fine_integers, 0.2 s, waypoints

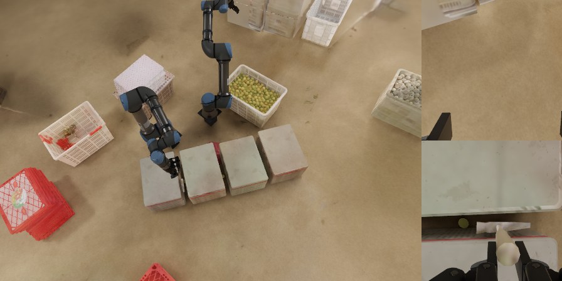R 459 -341 430, 14 19 -97, 94 -35 7, 17. L -530 865 610, -9 49 -87, 99 15 -1, 87. Camera 1175 -363 2165, -41 19 -89, 54 84 -7
45885,-34121,43009,-24973,-17520,-3490,1704,-53041,86524,60956,-17606,-20490,-4518,8743

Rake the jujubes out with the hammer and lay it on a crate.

45663,-34074,41276,-24951,-17513,-3469,20,-53039,86520,60952,-17607,-20495,-4519,8748
